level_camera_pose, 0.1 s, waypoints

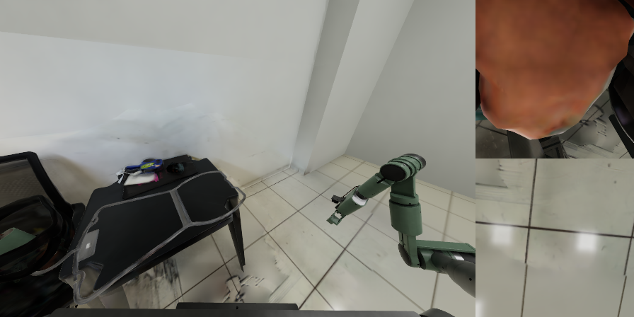R 449 541 408, -1 96 29, 75 -19 63, 75. L -744 637 260, 23 96 14, 31 -20 93, 62. Base. Camera 536, 0 50 87, 100 0 0
R612635352499596529575481563075 L314659315523596514531480593062 B500500500

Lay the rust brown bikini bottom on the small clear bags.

L314659315522596514530479593056
